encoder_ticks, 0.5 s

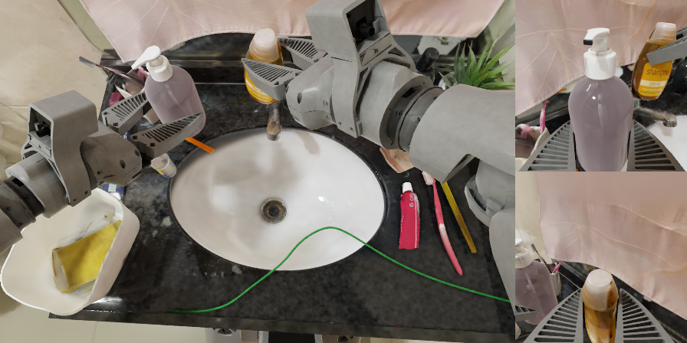R joints -69 -1 -19 -118 -15 -68 37, 632 63 194, 66 57 -49, 65 -76 1, 45. L joints 96 65 7 -116 -57 21 -6, 586 207 125, 76 -47 -45, -53 -85 0, 74. Camera 332 44 550, 33 5 -94, 5 -100 -4
1257,2035,1830,705,1873,1276,2466,45,3144,2790,2125,728,1404,2285,1979,74

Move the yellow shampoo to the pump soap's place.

1141,2003,1958,621,1854,1271,2452,38,2977,2719,2263,805,1471,2316,1921,67
